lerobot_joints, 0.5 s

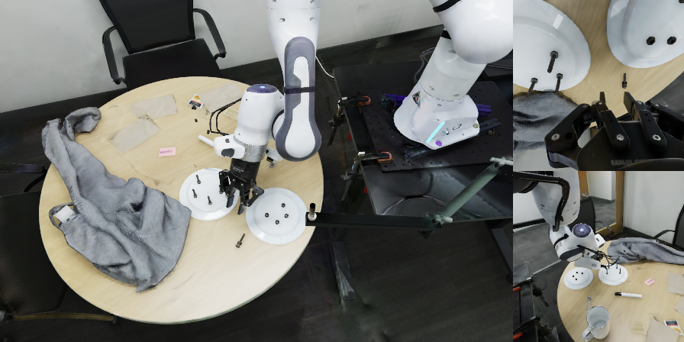R joints -34 59 32 -130 -12 194 -52, 539 112 88, 29 41 -86, -71 70 10, 36. Camera 546 524 925, -9 -53 -85, -99 16 0
{"j1.pos": -34.1, "j2.pos": 58.5, "j3.pos": 31.7, "j4.pos": -129.6, "j5.pos": -11.9, "j6.pos": 194.2, "j7.pos": -52.3, "grip.pos": 42}

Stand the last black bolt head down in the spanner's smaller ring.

{"j1.pos": -45.5, "j2.pos": 79.4, "j3.pos": 36.4, "j4.pos": -125.8, "j5.pos": -30.0, "j6.pos": 203.8, "j7.pos": -65.2, "grip.pos": 41}
